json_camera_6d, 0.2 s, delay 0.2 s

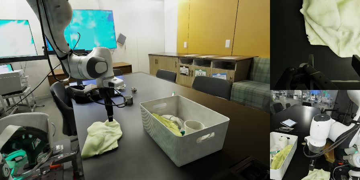R -130 142 766, 6 96 28, -27 -25 93, 70. Camera 517, -6 -95 -30
{"arm": {"position": [-0.130, 0.142, 0.766], "rotation": [-0.962, 0.128, -0.241, -0.267, -0.252, 0.930], "gripper": 0.070}}

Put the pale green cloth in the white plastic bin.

{"arm": {"position": [-0.140, 0.177, 0.794], "rotation": [-0.985, 0.104, -0.139, -0.164, -0.288, 0.944], "gripper": 0.070}}
